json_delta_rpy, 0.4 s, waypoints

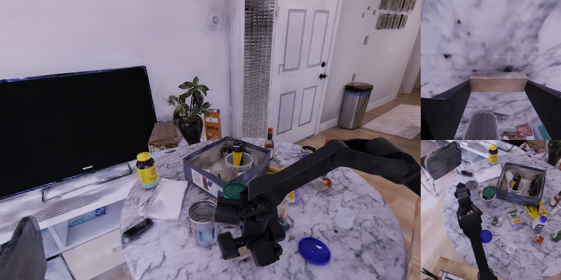R 404 264 20, 18 -9 -98, 45 89 0, 73. Camera 171 609 582, 66 -62 -43, -70 -71 -5

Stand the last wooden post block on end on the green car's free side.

{"arm": {"position": {"x": -22.1, "y": 0.4, "z": -0.1}, "rotation": {"roll": 0.0, "pitch": 0.3, "yaw": -18.6}, "grip": 0.78}}
